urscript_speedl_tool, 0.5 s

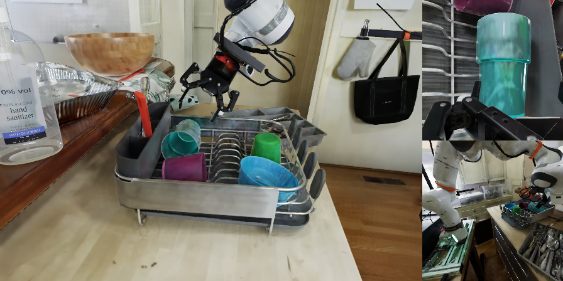R -31 255 672, -49 72 -49, -86 -51 11, 85. Camera 405, 2 44 90, 100 -4 0

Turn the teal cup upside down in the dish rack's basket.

speedl(in_tool([0.001, 0.001, -0.001, 0.00, 0.00, 0.00]), a=5)
rq_move(0)
